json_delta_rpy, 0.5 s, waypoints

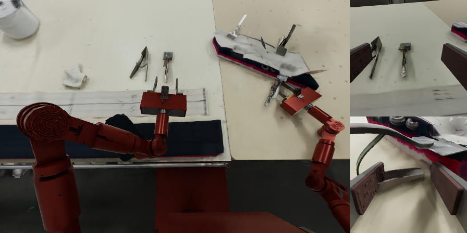R 641 -427 12, 83 47 -28, 50 -87 2, 53. L 564 175 175, 95 -3 -31, -5 -100 -6, 80. Camera 234 136 716, 30 0 -95, 1 -100 0

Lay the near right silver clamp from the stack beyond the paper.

{"right": {"position": {"x": -3.6, "y": 3.9, "z": -1.0}, "rotation": {"roll": 0.5, "pitch": 0.5, "yaw": 0.6}, "grip": 0.80}, "left": {"position": {"x": 3.2, "y": 5.5, "z": -0.4}, "rotation": {"roll": 0.2, "pitch": -0.2, "yaw": 0.6}}}
